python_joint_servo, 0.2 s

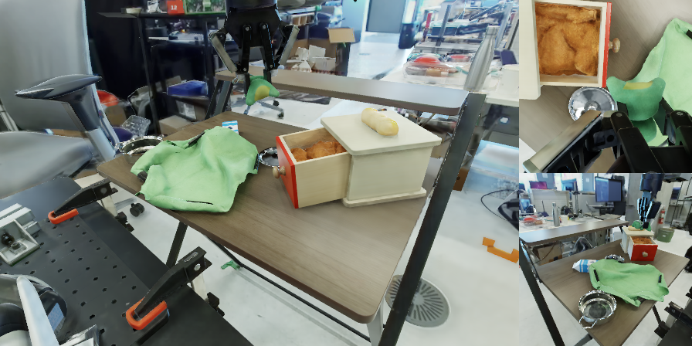R joints -2 15 1 -122 -3 139 -57, 581 -17 188, 2 -3 -100, -85 53 -4, 31. Camera 239 -361 315, 60 61 -52, 70 -72 -4
arm.servo_j([-0.033, 0.268, 0.012, -2.123, -0.048, 2.420, -0.998])
arm.gripper.move(0.031)

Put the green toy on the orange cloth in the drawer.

arm.servo_j([-0.121, 0.394, -0.022, -1.944, 0.002, 2.341, -1.080])
arm.gripper.move(0.000)
